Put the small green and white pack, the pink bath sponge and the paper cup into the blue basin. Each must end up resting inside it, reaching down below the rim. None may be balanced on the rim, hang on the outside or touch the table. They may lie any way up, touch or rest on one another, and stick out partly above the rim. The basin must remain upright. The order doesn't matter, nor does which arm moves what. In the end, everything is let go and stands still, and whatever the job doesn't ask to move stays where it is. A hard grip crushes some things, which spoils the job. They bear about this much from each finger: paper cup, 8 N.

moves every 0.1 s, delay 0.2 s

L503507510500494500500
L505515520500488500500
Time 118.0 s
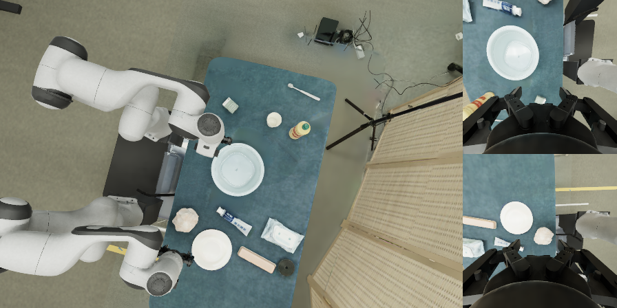C586 R448788168496600501405496530085e338700202 L486786284499600501405499532085e374701322

L510529540500476500500
L514542556500468499500
L517553569500461500500
L518558574501458500500
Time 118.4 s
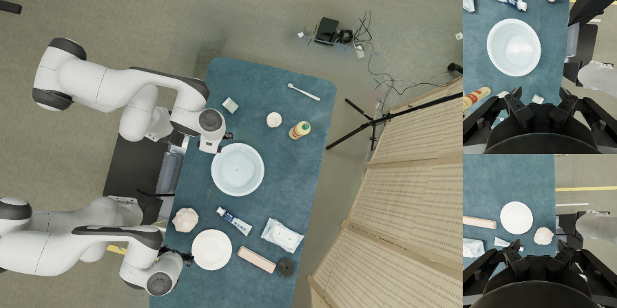C586 R448788168496600501405496530085e338700202 L488792294499600499401499510085e376700319

L518559575501457500500
L519559574502456500500
L519559573502456501500
L519559573501456501500
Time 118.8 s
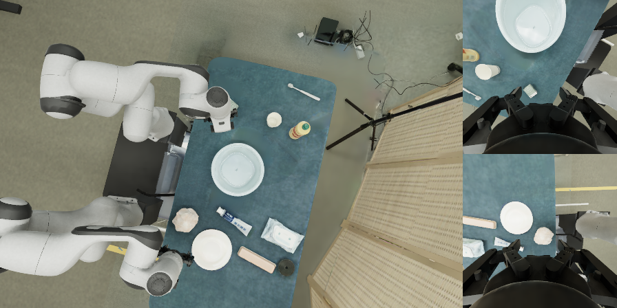C586 R448788168496600501405496530085e338700202 L493805313501600498404500473085e383697314

L517563565501462502500
L515567558501467502500
L512569541502476502500
L510570527502484502500
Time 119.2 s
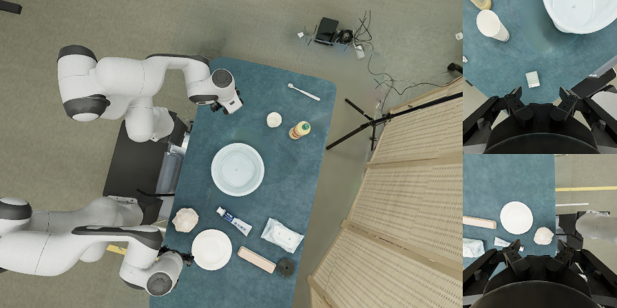C586 R448788168496600501405496530085e338700202 L497821332502600498422500437085e400694313

L508561515501491502500
L507552508501495502500
L506535505500496502500
L506520504
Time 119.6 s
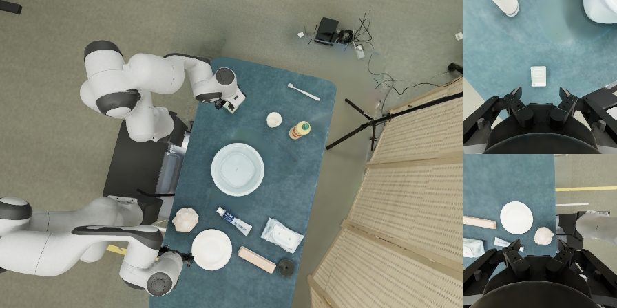C586 R448788168496600501405496530085e338700202 L498838338501600500431500428085e418693316

L506510502
L506505501
L504503501
L503504500
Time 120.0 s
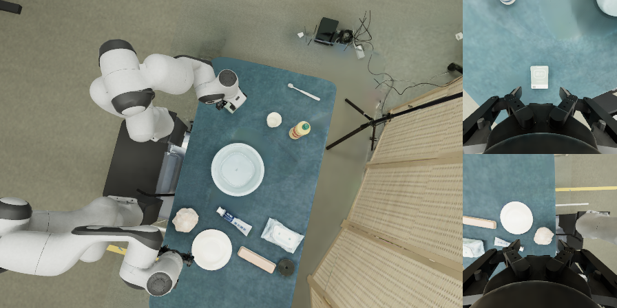C586 R448788168496600501405496530085e338700202 L499842339499600500431499427085e426694317

L502504500
L502504500
L501503500
hold
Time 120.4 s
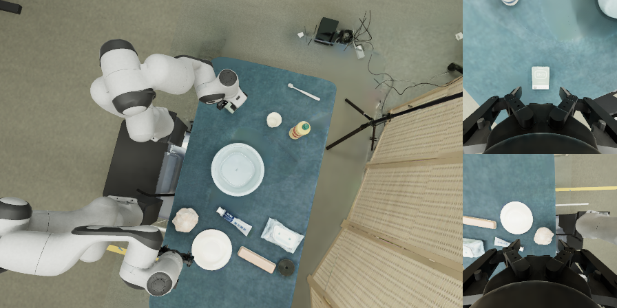C586 R448788168496600501405496530085e338700202 L500843339500600499432499426085e427695317

hold
hold
hold
hold
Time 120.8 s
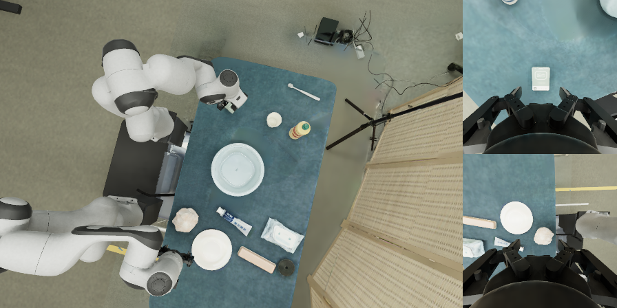C586 R448788168496600501405496530085e338700202 L500843339500600500432499426085e428695317

L503508498
L506518495
L508527494
L509535494
L507535495
L505532497
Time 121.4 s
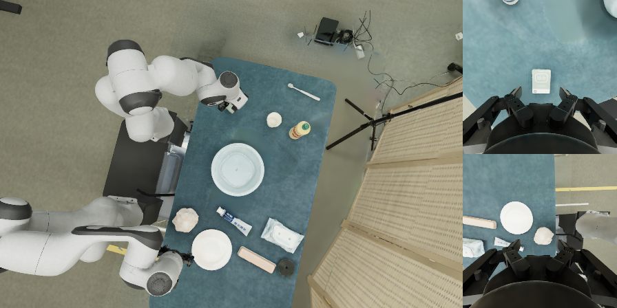C586 R448788168496600501405496530085e338700202 L502849338501600500434500425085e435697317

L504527498
L503523498
L502515499
L502509499
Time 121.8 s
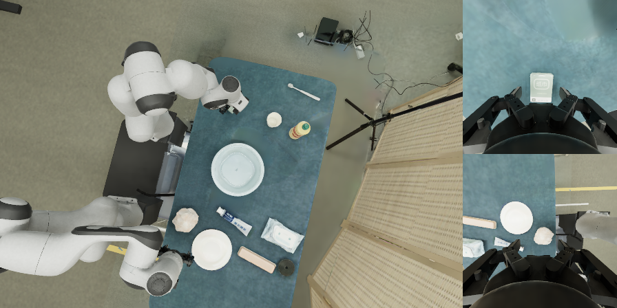C586 R448788168496600501405496530085e338700202 L502857337500600500434500425085e443700317

L502504499500502499460
L502501500500502499460
L502500499499502499460
L501500499499502500460
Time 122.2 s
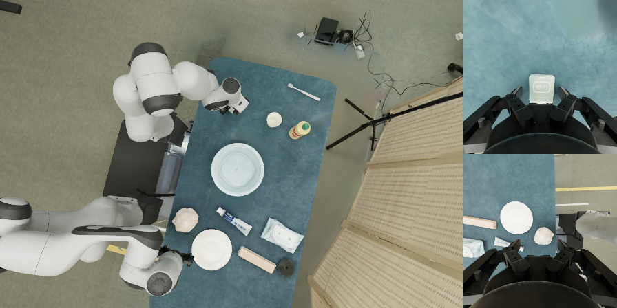C586 R448788168496600501405496530085e338700202 L502859337500600500434500425072e446702318

L500500499499502500460
L500500500500501500460
L499501500500500500460
L499501500500500500460
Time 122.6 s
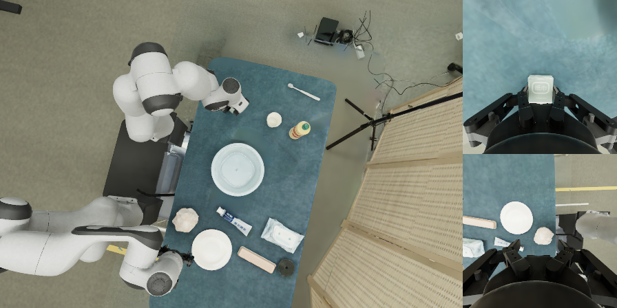C586 R448788168496600501405496530085e338700202 L503859337500600500433500426049e446702318

L499501500500500500460
L499501500
L499500500
L499500500
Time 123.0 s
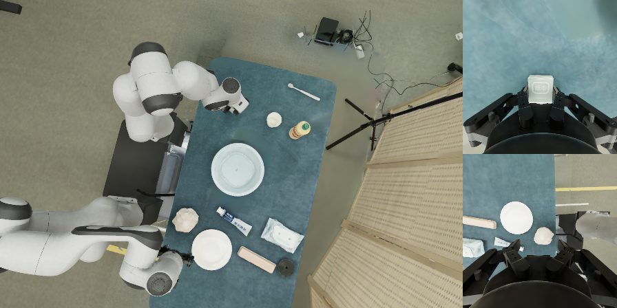C586 R448788168496600501405496530085e338700202 L503859337500600500433500426049e445701318

L499500500
L499500500
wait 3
L499488500
L499475500
L499451499
L498428498
L499414482500503500490
L499409466499506500490
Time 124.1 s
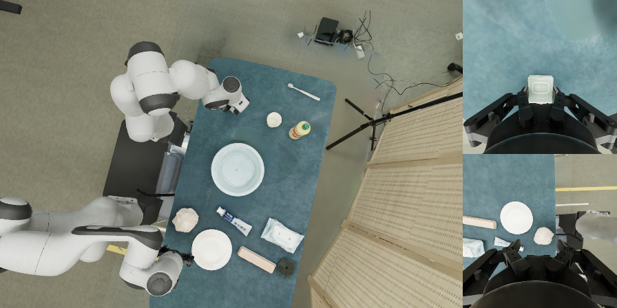C586 R448788168496600501405496530085e338700202 L504852338500600500432500427049e438699317

L498427442500511500490
L497447425500515500490
L497471413501518501490
L497487410501519502490
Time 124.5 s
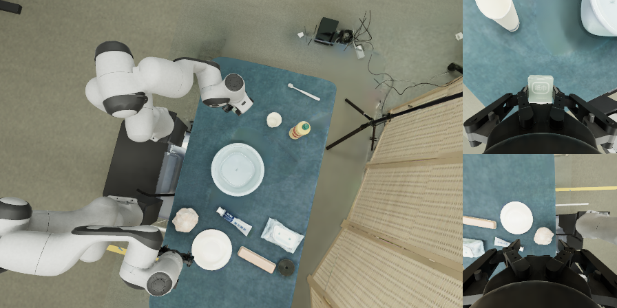C586 R448788168496600501405496530085e338700202 L507830326502600499425501434049e420693314

L499495411501519503490
L501497412500519503490
L505497413500518503490
L508497413500518503490
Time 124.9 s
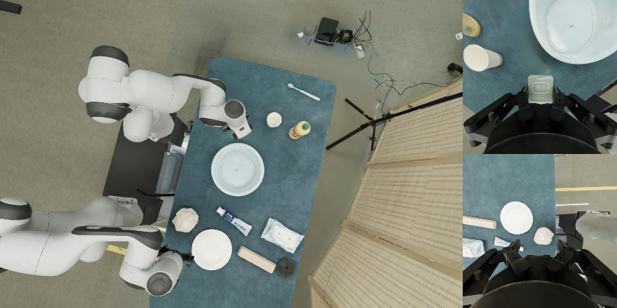C586 R448788168496600501405496530085e338700202 L508828295503600500411502455049e416693309

L510497413500518503490
L511498412500518503490
L511499416501517504490
L511500420501516504490
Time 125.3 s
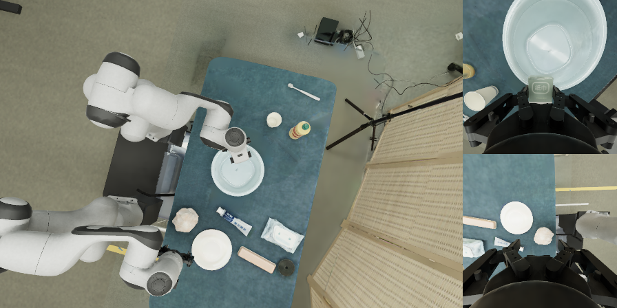C586 R448788168496600501405496530085e338700202 L510827273503600499404503473049e421694305

L509508443501511504490
L508515464502507503490
L505514486502502503490
L505509497503500502490
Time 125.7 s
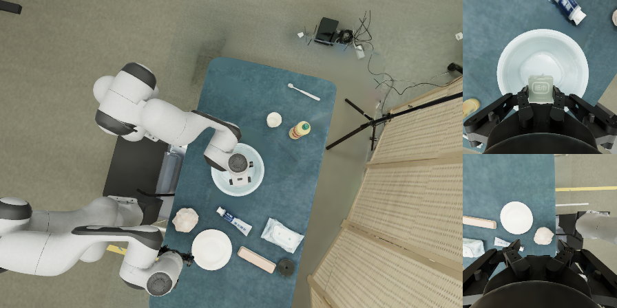C586 R448788168496600501405496530085e338700202 L511830251501600498401501489049e429696300

L505501500
L506496501
L505494501
L505494502
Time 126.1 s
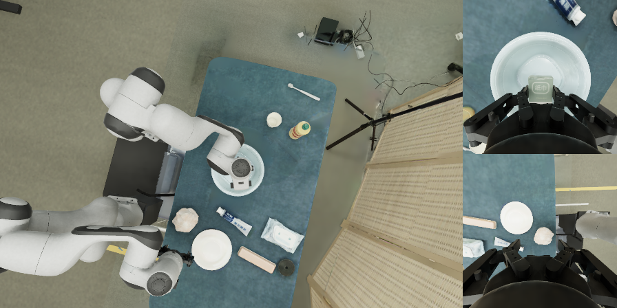C586 R448788168496600501405496530085e338700202 L511833251499600498401499489049e433697299

L503495502
L501497502
L499498502
L498499502
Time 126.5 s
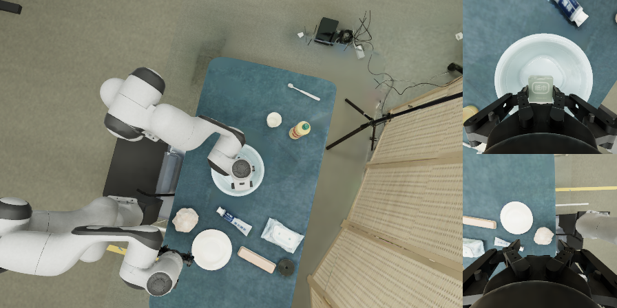C586 R448788168496600501405496530085e338700202 L513832251501600499401500489049e433697299

L498499501
L498499500
hold
hold
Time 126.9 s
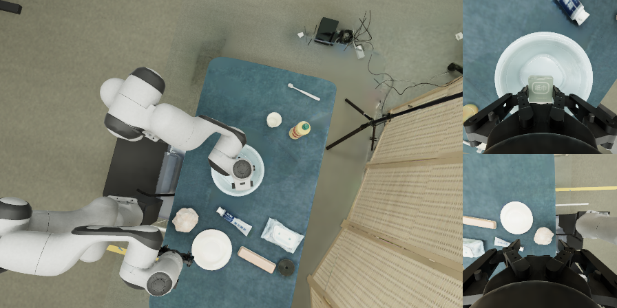C586 R448788168496600501405496530085e338700202 L513832251500600500401500488049e433697299

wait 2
L500513500
L500526500
L500546499
L501563498
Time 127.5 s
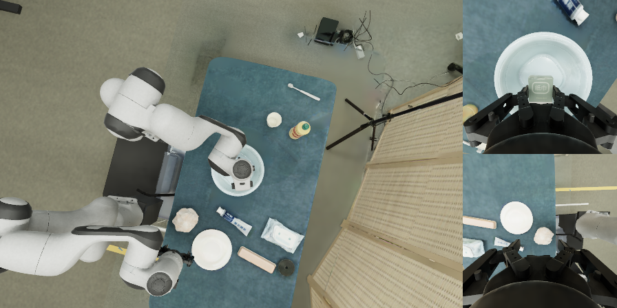C586 R448788168496600501405496530085e338700202 L512832251499600501401499488049e435698298

L501565497
L501561496
L502548496
L505536495
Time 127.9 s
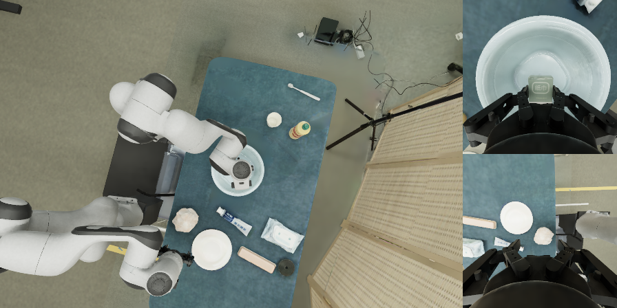C586 R448788168496600501405496530085e338700202 L511849252498600502401498488049e444702294

L507522494498500498518
L507513494498500498518
L507507494498500498518
L506505495498500497512
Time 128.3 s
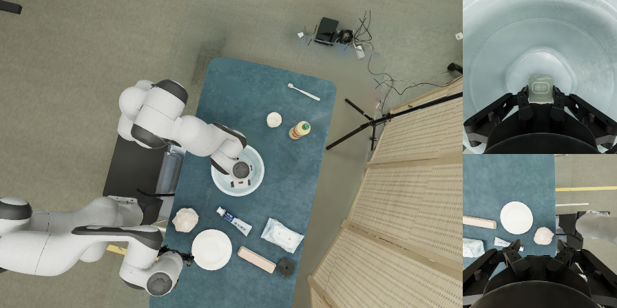C586 R448788168496600501405496530085e338700202 L511855252498600502401498488059e449706292

L505505496498500498500
L504506496498500498500
L502506497
L501505498
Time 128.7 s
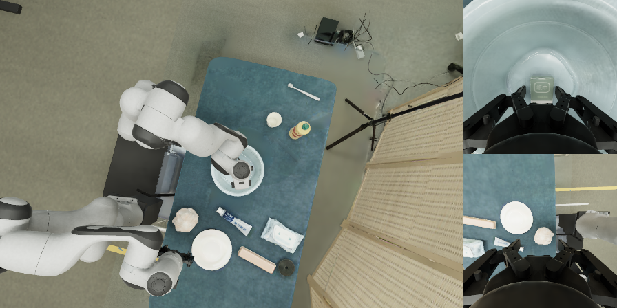C586 R448788168496600501405496530085e338700202 L512855251499600501401499489067e450706292

L501504499
hold
hold
hold
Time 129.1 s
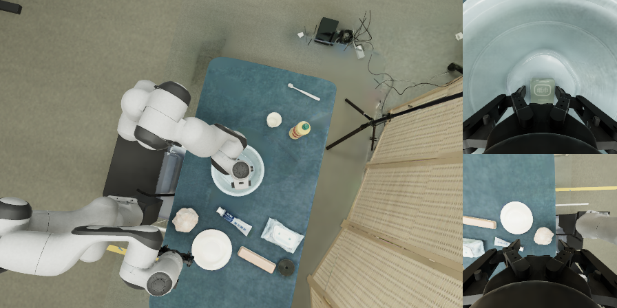C586 R448788168496600501405496530085e338700202 L512857251500600500401500489067e451707291

L501498501
hold
hold
hold
